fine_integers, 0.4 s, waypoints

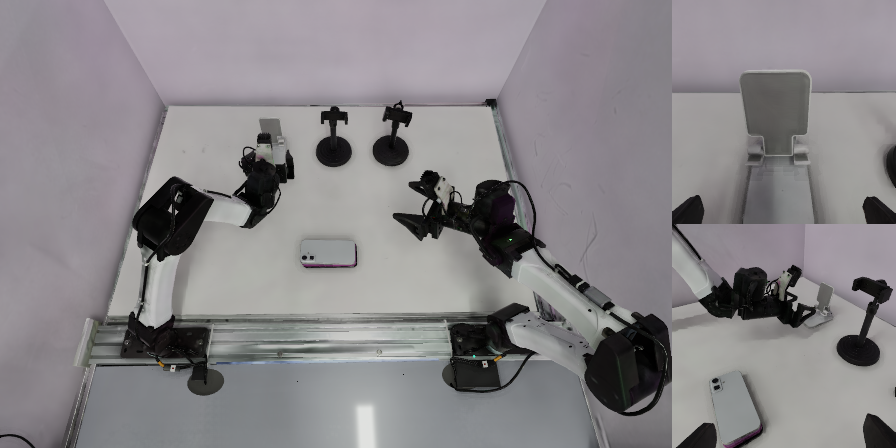R 259 -176 238, 47 84 -27, 87 -49 -3, 86. L 513 168 86, 97 0 -23, 0 -100 -3, 95. Camera -150 -24 948, 45 1 -89, -1 -100 -1
25906,-17608,23770,-18222,-10397,-13615,8567,51349,16827,8556,-24433,398,-19355,9475

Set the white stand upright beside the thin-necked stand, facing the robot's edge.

done
